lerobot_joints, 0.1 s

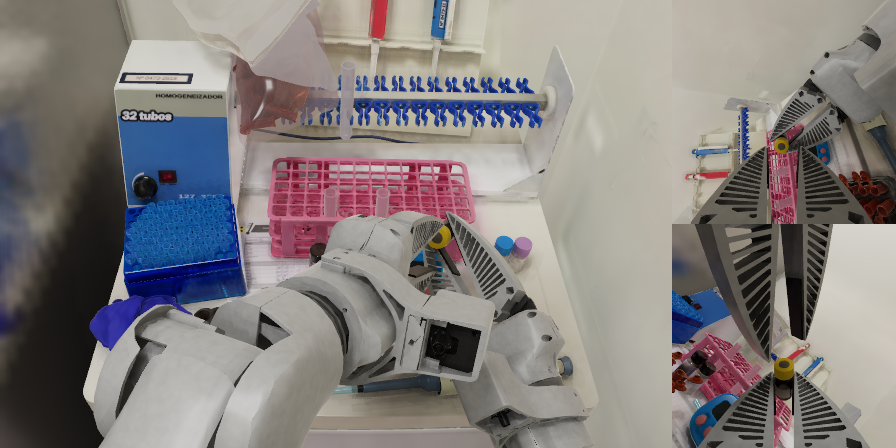R joints -71 -7 -13 -69 -44 28 -21, 649 -84 121, 94 29 18, 9 -71 70, 23. L joints 59 21 35 -120 64 20 -58, 596 -53 159, 71 -45 -55, -55 14 -82, 38. Camera 230 53 612, 66 -4 -75, -4 -100 2
{"right_j1.pos": -71.4, "right_j2.pos": -7.1, "right_j3.pos": -12.8, "right_j4.pos": -69.3, "right_j5.pos": -44.2, "right_j6.pos": 28.4, "right_j7.pos": -20.7, "right_grip.pos": 19, "left_j1.pos": 58.7, "left_j2.pos": 20.6, "left_j3.pos": 34.9, "left_j4.pos": -120.2, "left_j5.pos": 64.4, "left_j6.pos": 20.3, "left_j7.pos": -57.7, "left_grip.pos": 32}

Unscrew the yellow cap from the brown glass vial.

{"right_j1.pos": -71.4, "right_j2.pos": -7.1, "right_j3.pos": -12.9, "right_j4.pos": -69.3, "right_j5.pos": -44.2, "right_j6.pos": 28.5, "right_j7.pos": -20.8, "right_grip.pos": 16, "left_j1.pos": 58.5, "left_j2.pos": 20.5, "left_j3.pos": 35.0, "left_j4.pos": -119.6, "left_j5.pos": 64.2, "left_j6.pos": 20.3, "left_j7.pos": -57.4, "left_grip.pos": 29}
